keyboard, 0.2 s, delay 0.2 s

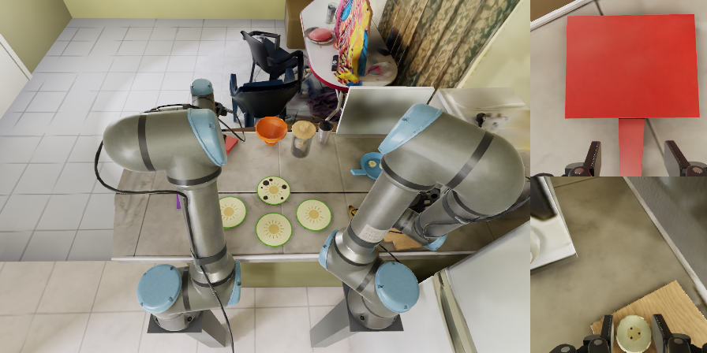R 595 965 458, 61 77 -21, -33 0 -95, 37. L -210 936 799, 0 100 1, 92 0 -39, 56. Camera 997, 1 82 57, 100 -1 0

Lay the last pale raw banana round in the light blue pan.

R> x5
